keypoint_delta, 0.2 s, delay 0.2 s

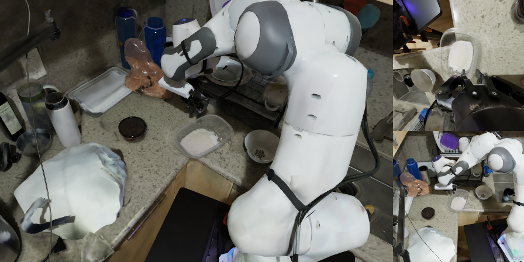R 66 744 734, 19 97 -15, -70 24 67, 37. Camera 855, 7 76 65, 100 -9 0

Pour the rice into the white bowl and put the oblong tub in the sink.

R486511515491499484492502497
